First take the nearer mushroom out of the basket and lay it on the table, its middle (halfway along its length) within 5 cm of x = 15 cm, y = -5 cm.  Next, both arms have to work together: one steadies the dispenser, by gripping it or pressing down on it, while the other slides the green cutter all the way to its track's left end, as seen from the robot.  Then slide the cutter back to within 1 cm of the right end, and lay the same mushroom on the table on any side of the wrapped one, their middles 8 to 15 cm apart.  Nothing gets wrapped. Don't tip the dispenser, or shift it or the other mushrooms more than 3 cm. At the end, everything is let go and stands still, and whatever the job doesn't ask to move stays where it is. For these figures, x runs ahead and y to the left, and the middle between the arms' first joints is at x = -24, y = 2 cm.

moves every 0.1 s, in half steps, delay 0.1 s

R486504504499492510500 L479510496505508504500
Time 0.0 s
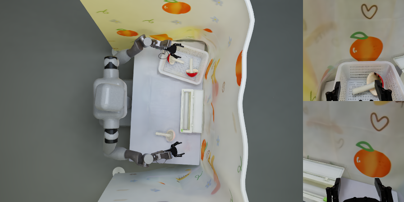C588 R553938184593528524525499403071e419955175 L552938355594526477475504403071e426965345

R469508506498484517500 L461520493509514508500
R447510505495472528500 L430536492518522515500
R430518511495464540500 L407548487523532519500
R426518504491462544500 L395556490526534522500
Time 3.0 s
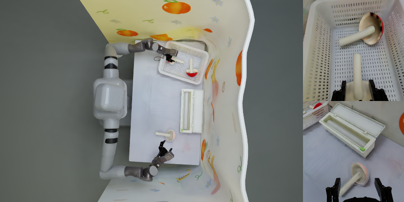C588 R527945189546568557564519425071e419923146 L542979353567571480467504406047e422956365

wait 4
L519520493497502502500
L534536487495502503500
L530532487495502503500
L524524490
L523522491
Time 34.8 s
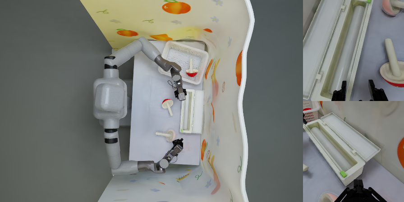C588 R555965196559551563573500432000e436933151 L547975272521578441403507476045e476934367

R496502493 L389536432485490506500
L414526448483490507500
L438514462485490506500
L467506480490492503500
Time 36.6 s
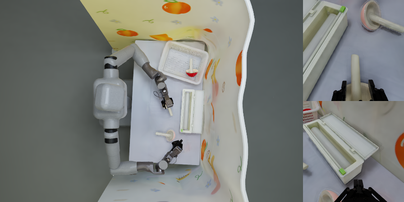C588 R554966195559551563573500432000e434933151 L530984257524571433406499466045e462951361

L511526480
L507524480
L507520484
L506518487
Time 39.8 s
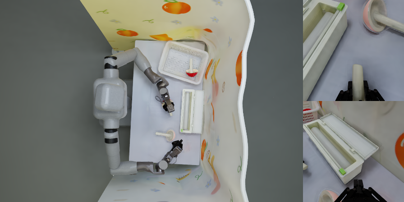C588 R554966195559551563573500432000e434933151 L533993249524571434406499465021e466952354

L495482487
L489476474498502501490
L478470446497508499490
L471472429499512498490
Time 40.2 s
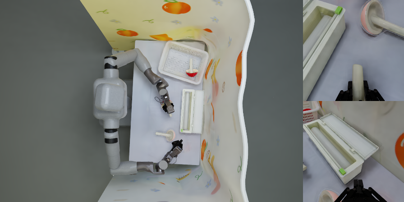C588 R554966195559551563573500432000e434933151 L531990246523572434406498466021e467952352

L461472414497520499490
L461472414497524499490
L466480421500520500490
L469488426500514500490
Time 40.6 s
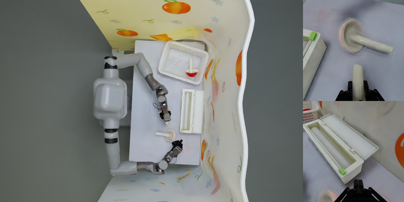C588 R554966195559551563573500432000e434933151 L524986230513571431402498479021e473951344

L478496450500506500490
L488498472
L496500489
L496500493e507494500
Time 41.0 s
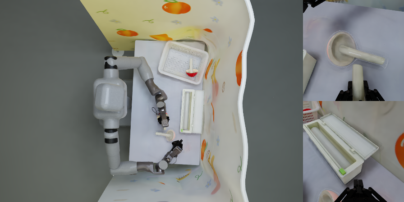C588 R554966195559551563573500432000e434933151 L520984222511571430401498483021e476951338

Le506494503
hold
hold
hold
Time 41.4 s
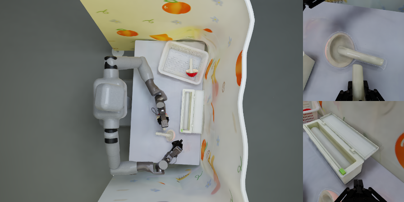C588 R554966195559551563573500432000e434933151 L520985221511571430401498483021e476950338

hold
hold
L500512500
L500522500
L499524503
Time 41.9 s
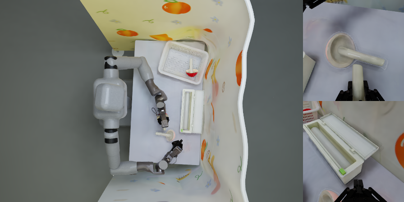C588 R554966195559551563573500432000e434933151 L520986221511571430401498483021e476951338

L498520501
L498518501
L498518501
L498518501e503496505
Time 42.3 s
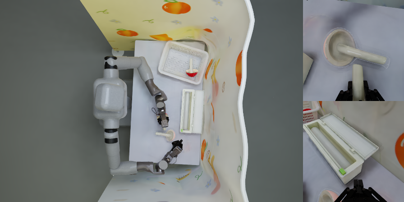C588 R554966195559551563573500432000e434933151 L520989221511571430401498483021e475951338

L499514503e506494506
L501512502
L503512501
L500510500
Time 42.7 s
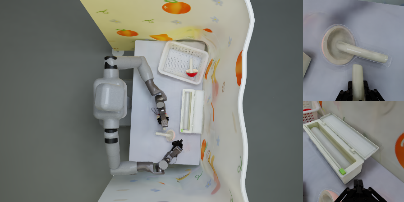C588 R554966195559551563573500432000e434933151 L520992221511571430401498483021e476951339

L498504501
L497502499
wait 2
L497502499500502500525
L499500498500502500525
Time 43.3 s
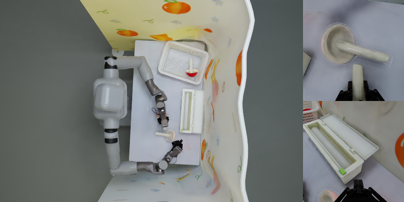C588 R554966195559551563573500432000e434933151 L520993221510571430401498483023e475951339

L501500502500500500521
L501500502500500500506
hold
hold
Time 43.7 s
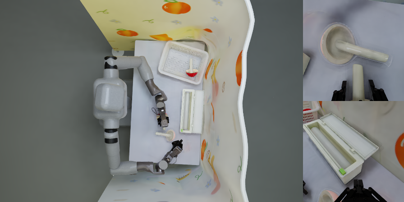C588 R554966195559551563573500432000e434933151 L520993221510571430401498484045e476951339

hold
L501498502
L499496503
L499482514
L497470527
L497450539499502498500
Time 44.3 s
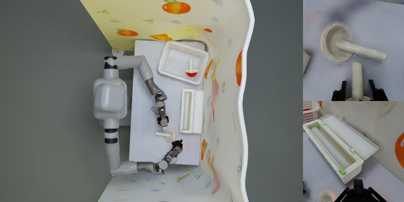C588 R554966195559551563573500432000e434933151 L520991224510571430401498484045e476950341

L495438542496506498500
L498430533491512496500
L502432524487516498500
L505450513489512497500
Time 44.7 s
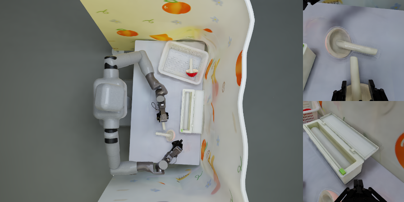C588 R554966195559551563573500432000e434933151 L518979230505568427400498491045e477947349

L507470508494506497500
L499488503
L503494501
hold
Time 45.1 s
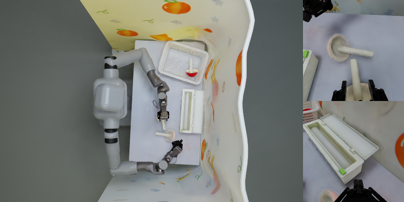C588 R554966195559551563573500432000e434933151 L519974232503565424400499495045e478944352

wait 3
R500500500500500500540
R500500500500500500540
R500500500500500500537
R500500500500500500517
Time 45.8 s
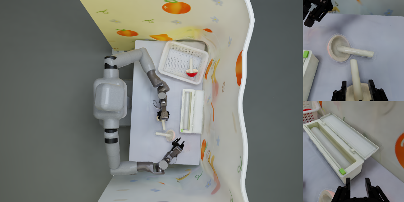C588 R554966195559551563573500432036e434933151 L519974232503565424400499495045e478944352

R500500500500500500505
hold
hold
hold
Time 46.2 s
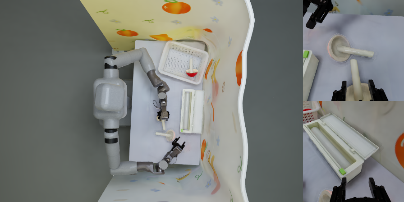C588 R554966195559551563573500432046e434933151 L519974232503565424400499495045e478944352

hold
hold
hold
hold
